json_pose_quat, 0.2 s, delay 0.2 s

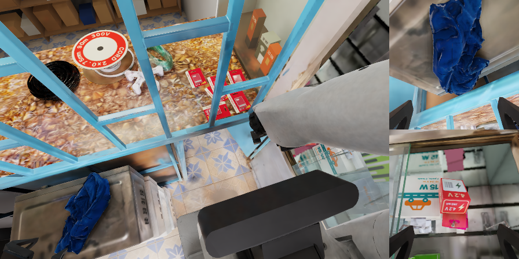R 315 -300 155, -4 -70 -71, 99 -12 7, 89. L 209 513 103, 40 -14 -91, 59 80 13, 89. Camera 166 89 722, 40 -13 -91, -30 -95 0
{"right": {"position": [0.315, -0.300, 0.155], "rotation": [0.274, 0.702, 0.602, -0.265], "gripper": 0.089}, "left": {"position": [0.209, 0.513, 0.103], "rotation": [0.217, 0.319, 0.923, -0.003], "gripper": 0.089}}

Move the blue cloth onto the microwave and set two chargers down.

{"right": {"position": [0.309, -0.308, 0.134], "rotation": [0.297, 0.663, 0.620, -0.298]}, "left": {"gripper": 0.090}}
